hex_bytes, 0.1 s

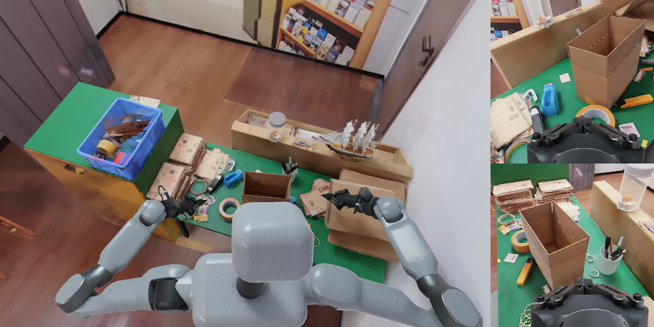R 347 1193 552, -57 67 47, 61 -4 79, 0. L -173 1268 557, 63 61 47, 53 11 -84, 0. Camera 1485, 1 86 51, 100 -1 0

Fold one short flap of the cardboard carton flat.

7FC80383882E7F57E0FFF81F7EF8387CA7F7826FFF
